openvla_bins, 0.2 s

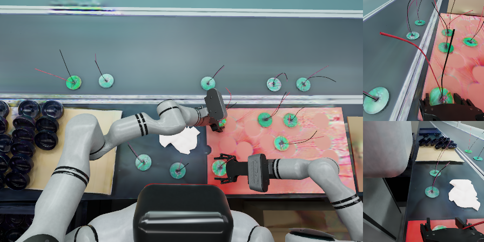R 131 166 782, -71 14 69, 1 -98 21, 64. L 144 -6 866, 55 3 84, 25 95 -20, 63. Camera 863, 3 -21 -98

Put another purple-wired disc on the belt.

128 128 128 128 128 128 255 128 127 127 128 128 128 255
